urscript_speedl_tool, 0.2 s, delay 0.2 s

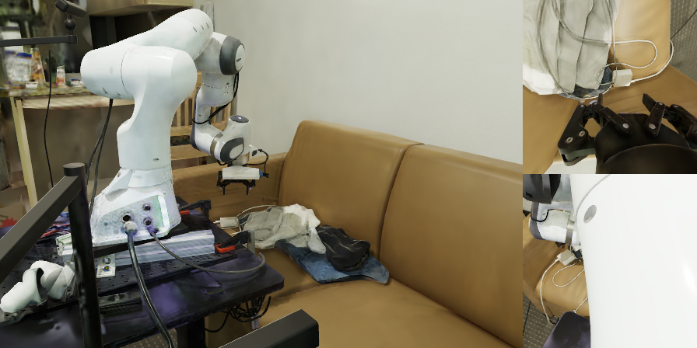R -103 582 1593, -8 94 32, -99 -5 -11, 89. Camera 752, 0 30 95, 100 0 0

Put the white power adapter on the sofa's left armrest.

speedl(in_tool([0.028, 0.025, 0.043, 0.00, -0.01, -0.04]), a=5)
rq_move(0)
